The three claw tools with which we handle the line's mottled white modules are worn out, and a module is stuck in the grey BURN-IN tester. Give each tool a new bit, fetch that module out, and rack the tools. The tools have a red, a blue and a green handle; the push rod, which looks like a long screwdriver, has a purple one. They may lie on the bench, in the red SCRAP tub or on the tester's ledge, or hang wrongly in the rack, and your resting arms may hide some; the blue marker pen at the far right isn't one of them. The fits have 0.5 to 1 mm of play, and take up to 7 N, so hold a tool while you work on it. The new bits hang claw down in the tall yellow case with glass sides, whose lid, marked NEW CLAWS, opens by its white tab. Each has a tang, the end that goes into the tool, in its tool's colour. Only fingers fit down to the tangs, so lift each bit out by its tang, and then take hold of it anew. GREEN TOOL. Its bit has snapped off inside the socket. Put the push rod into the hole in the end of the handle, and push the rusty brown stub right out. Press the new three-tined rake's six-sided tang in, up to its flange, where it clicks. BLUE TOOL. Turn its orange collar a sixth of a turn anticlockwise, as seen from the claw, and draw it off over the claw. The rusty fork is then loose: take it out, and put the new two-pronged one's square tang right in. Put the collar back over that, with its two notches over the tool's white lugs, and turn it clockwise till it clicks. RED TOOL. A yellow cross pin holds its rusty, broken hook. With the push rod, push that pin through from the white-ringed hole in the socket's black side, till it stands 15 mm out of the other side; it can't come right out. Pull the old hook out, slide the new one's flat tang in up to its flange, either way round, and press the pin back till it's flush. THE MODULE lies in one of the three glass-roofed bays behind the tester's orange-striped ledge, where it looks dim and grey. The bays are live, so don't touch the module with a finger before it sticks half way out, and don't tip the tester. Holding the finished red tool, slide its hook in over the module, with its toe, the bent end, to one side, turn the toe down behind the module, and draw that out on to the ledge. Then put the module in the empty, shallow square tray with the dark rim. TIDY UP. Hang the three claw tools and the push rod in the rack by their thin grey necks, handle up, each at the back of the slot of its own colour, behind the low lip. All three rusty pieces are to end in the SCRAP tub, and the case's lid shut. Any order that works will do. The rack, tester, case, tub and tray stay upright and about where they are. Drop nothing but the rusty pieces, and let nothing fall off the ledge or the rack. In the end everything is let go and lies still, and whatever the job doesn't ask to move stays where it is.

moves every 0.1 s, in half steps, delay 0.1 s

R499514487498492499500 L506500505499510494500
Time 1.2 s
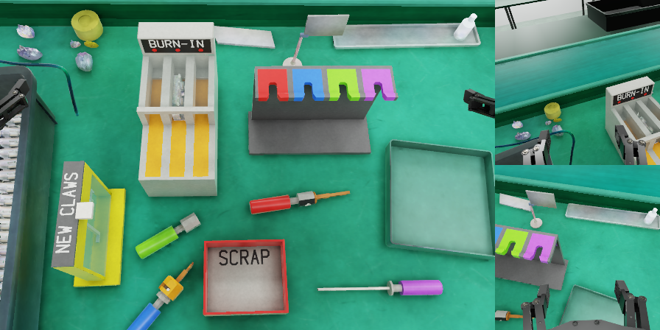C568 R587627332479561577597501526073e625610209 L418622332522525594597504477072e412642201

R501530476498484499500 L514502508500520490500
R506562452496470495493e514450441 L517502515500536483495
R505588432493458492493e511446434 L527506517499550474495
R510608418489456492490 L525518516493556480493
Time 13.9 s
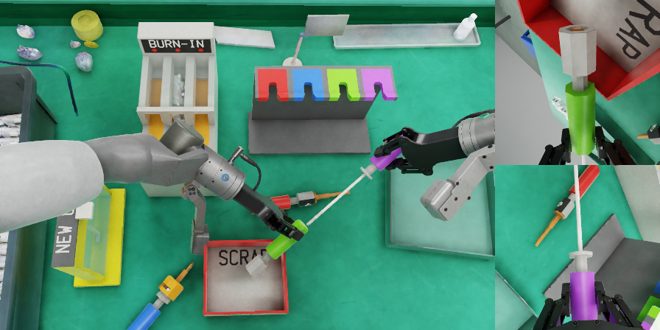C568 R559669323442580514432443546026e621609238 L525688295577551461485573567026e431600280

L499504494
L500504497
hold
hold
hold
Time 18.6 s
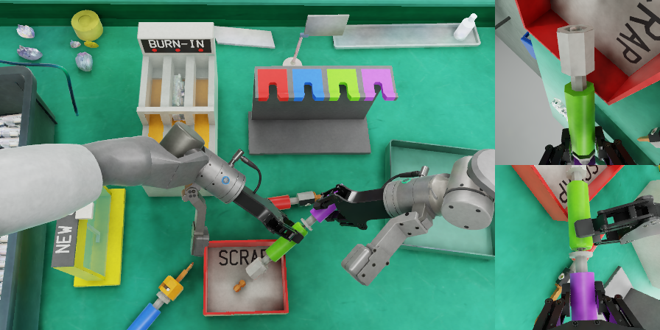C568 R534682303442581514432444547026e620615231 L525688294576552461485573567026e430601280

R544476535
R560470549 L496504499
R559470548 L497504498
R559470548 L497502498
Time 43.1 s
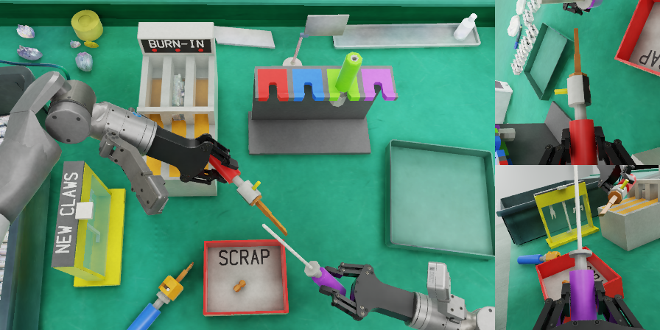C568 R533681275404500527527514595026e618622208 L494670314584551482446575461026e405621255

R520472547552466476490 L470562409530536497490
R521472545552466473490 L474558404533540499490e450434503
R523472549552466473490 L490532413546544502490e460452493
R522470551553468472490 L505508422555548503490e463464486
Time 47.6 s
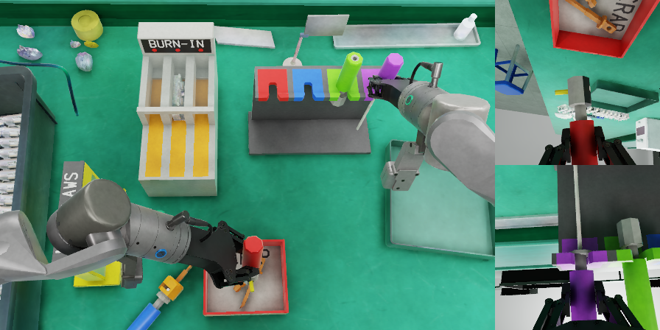C568 R559653353500569572400500500026e611618246 L504661278569573495487520597026e387600246

R498500506
R499506504
R499512504
R499510502
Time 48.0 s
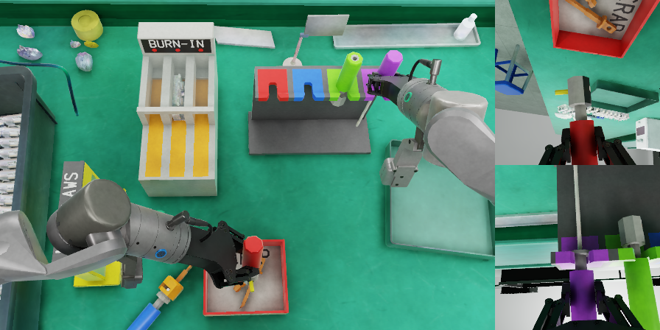C568 R559654355500569573400500500026e611618247 L504661278569573495487520597026e387600246

R498506499
R498502499
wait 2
L505498504501500498490e502500501
L517492510502498494490e506500509
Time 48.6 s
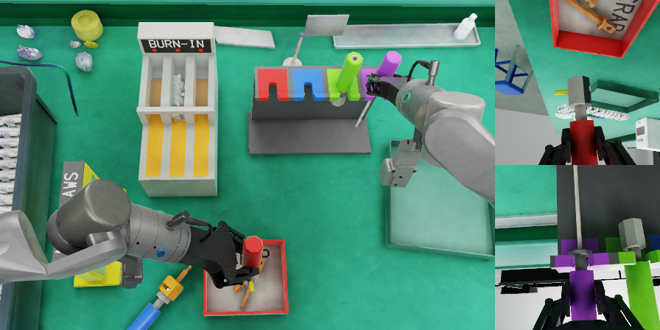C568 R559654355500569573400500500026e611618247 L504661278569572495487520597026e387600247

L535484523503494490490e511502518
L551474535505490486490e519500531
L564468545506488485490e525498541
L571464552505484484490e532496548
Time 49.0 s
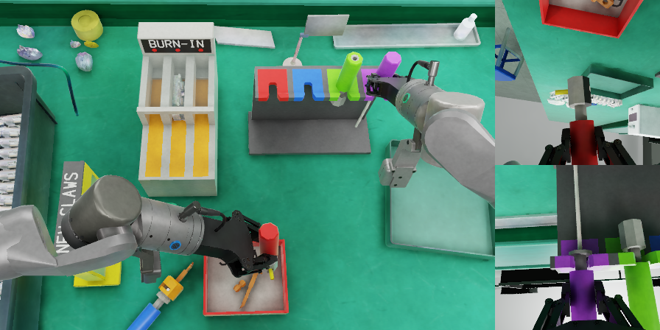C568 R559654355500569572400500500026e610618247 L514656284576565501481520596026e390600252

L575460563503480482490e538492553
L575460570503476482490e543488556
L572464578502470487490e549482558
L564472582500466490490e555476560
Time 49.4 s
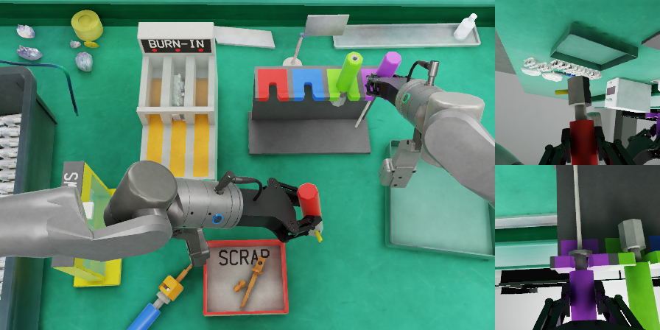C568 R559654355500569572400500500026e610618247 L527649296581556515468522592026e397598261

L556480586499464494490e561470559
L541492590497460500490e565464557
L525500591496456505490e567458554
L508510588497454510490e567454547
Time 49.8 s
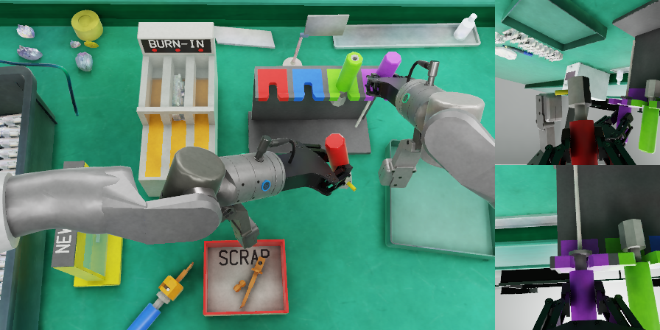C568 R559654355500569572400500500026e610618247 L537647315575554537443527577026e409592272

L492518581497452515490e571450542
L476522574496452519490e568448535
L459520566498454523490e567448527
L447516558499454524490e563450522
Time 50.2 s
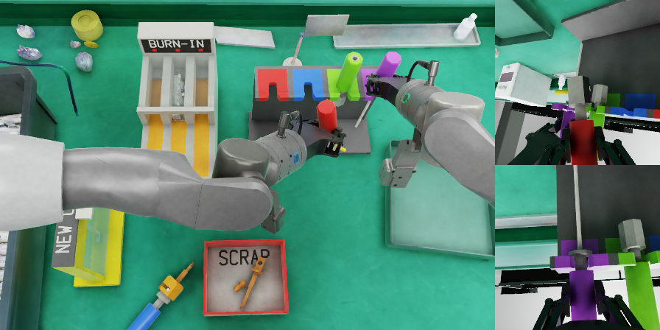C568 R559654355500569572400500500026e610618247 L532652331551564557416522549026e423583280

L443512547501456523490e560454517
L442506535502462521490e555458510
L444500526502466521490e545462506
L451496519503472517490e539470504
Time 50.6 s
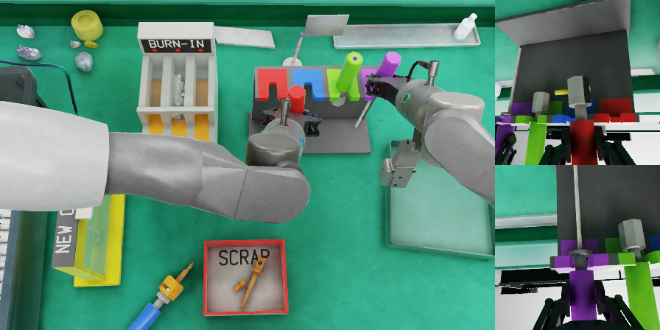C568 R559654355500569572400500500026e610618247 L520656339519571567402508519026e434575283

L468492514503480512490e529478501
L481494509501490508490e517486500
L496494505e507492500
L499494504
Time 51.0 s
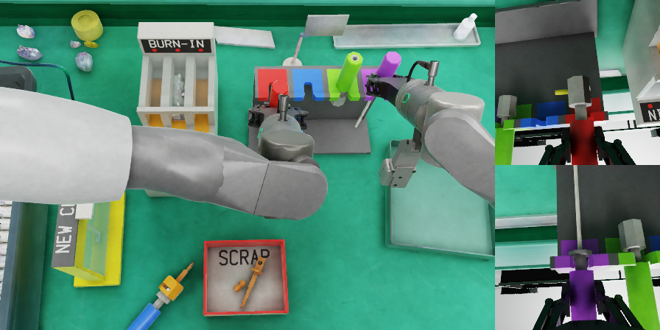C568 R559654355500569572400500500026e610618247 L513656341505572569400500507026e439571284

L500496503
L500496503
L502496501
L502496501
L502496501
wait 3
R500500500500500500517 L498502509
R500500500500500500517 L497506515503502500490
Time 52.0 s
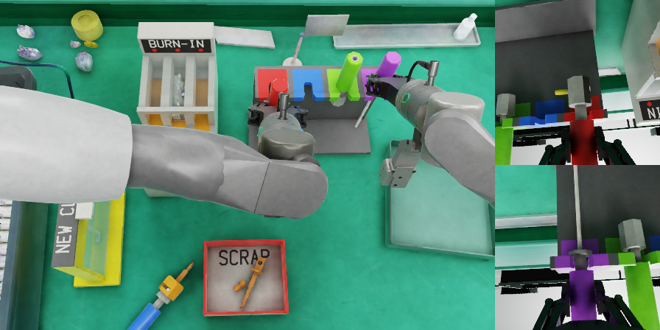C568 R559654355500569572400500500027e610618247 L513655342505572569400500507026e439571284

R500500500500500500514 L496506522
L495506526
L496502532
L497504530
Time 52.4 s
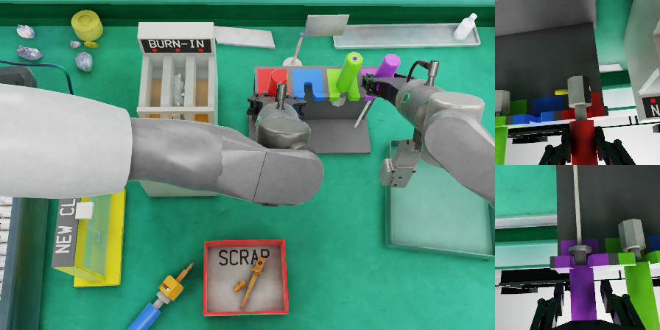C568 R559654355500569572400500500041e611618247 L513655347506571570400500508026e439571284

R501488476 L499504529
R502478457 L499504524
R503480462 L500504517
R503484470 L500504510
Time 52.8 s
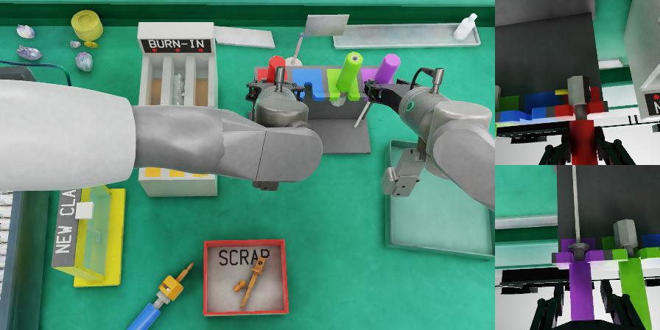C568 R559651349500569572400500500041e613617244 L513655353506571571400500508026e440572284

R503486470 L500504507
R502486474 L501504506
R503488480 L501504506
R503490485 L501504506
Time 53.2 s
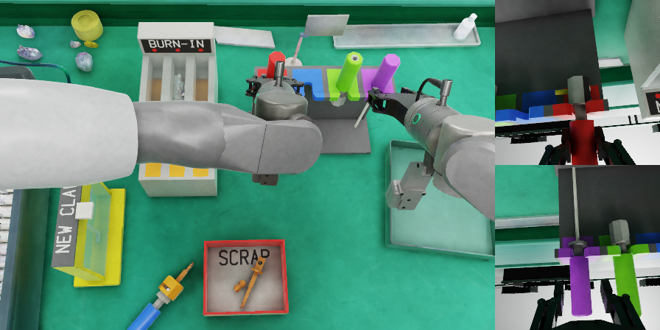C568 R559649344500569572400500500041e615616242 L512655354506571571400500508026e440572284

R504492488 L500504503
R503494490 L502504501
R502498494 L502508501
Re508488499 L502514501e496520502
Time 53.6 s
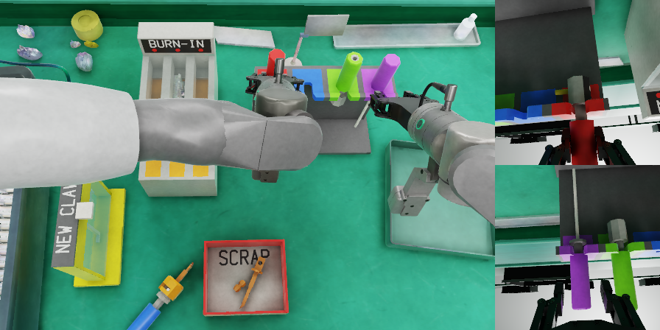C568 R559648341500569572400500500041e616615240 L512656355505571571400500508026e441573284

Re507488500 L500518500e496524502
L498514499
L498506499
hold
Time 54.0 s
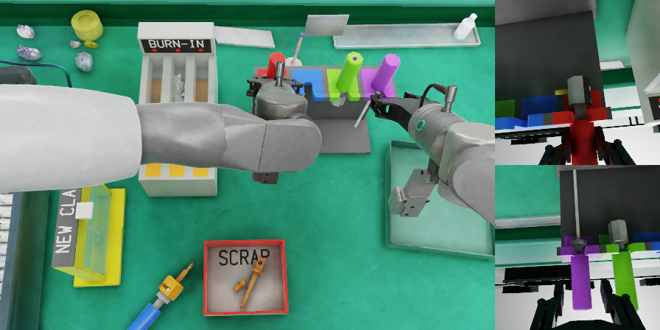C568 R559648341500569572400500500041e617614240 L513658355506571570400500508026e440575284

hold
L500502500498500499514
L500502500498500499511
L498502499500500500509
hold
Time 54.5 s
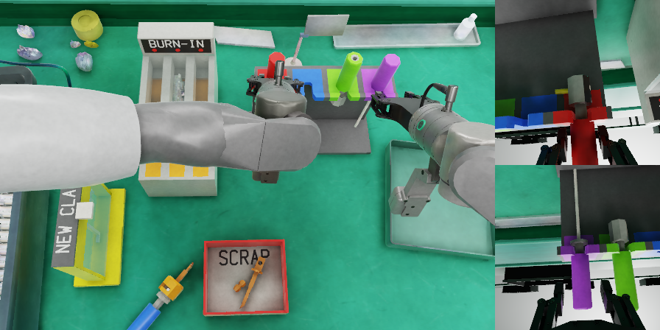C568 R559648341500569572400500500041e617614240 L513658356506571570400500508035e440575284

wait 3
L498490479
L497480463
L500474463
L503480480
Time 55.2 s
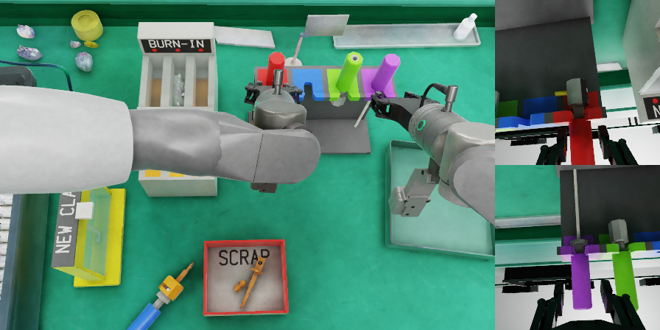C568 R559648341500569572400500500041e617614240 L512656351505571570400499508036e439574284

L502484484
L500484483
L501484481
L501486486
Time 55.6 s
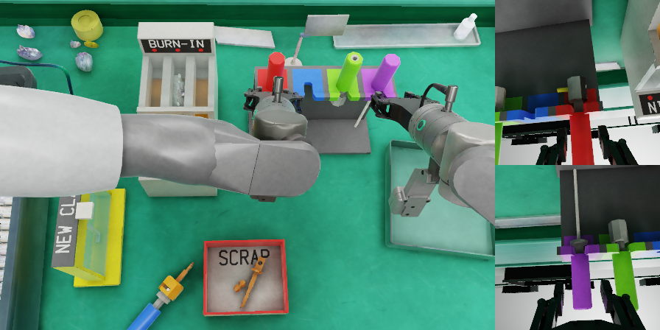C568 R559648341500569572400500500041e617614240 L512654347505571570400500508036e437572283

L501488488e504478498
L501488488e507474498
L503486490
L502488487
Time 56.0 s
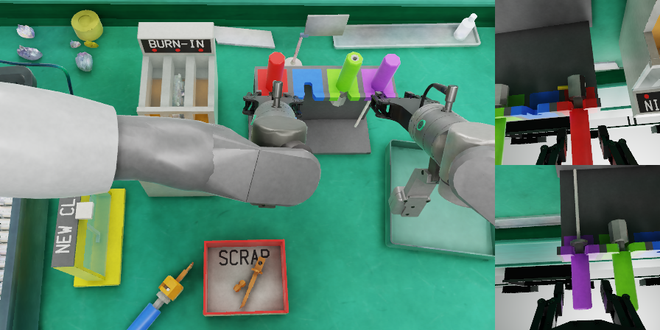C568 R559648341500569572400500500041e617614240 L511652344506571570400500508036e437569283

L502492491
L501496498
L500496503
L500496503
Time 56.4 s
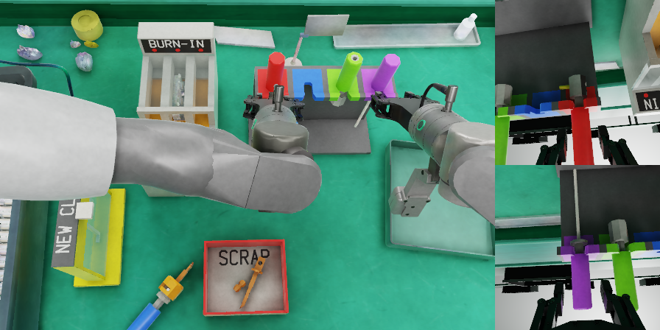C568 R559648341500569572400500500041e617614240 L511651342506571570400500508036e437568283

L502496501
L502496501
L502496501
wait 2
L501502498e500500500
L502508494495498496500e497502500
L503516485490498493500e496502499
L505522479487498491500e493504500
L506530472484498488500e490506500
